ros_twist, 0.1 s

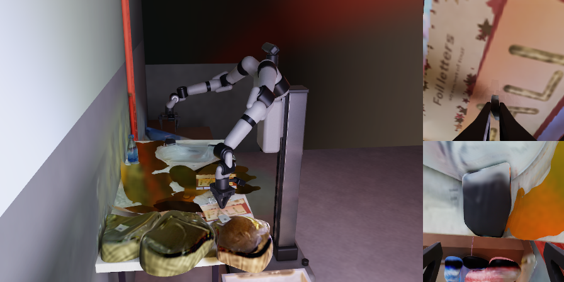R 523 -358 124, 5 0 -100, 99 11 5, 89. L 299 500 49, -1 1 -100, -46 89 1, 8. Camera 480 1865 840, -9 -93 -34, -100 10 0

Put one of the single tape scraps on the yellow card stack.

right_twist: {linear: {x: 0.000, y: 0.000, z: 0.000}, angular: {x: 0.00, y: 0.00, z: 0.00}}
right_gripper: {position: 0.090}
left_twist: {linear: {x: 0.003, y: 0.018, z: -0.022}, angular: {x: 0.00, y: 0.00, z: 0.00}}
left_gripper: {position: 0.003}
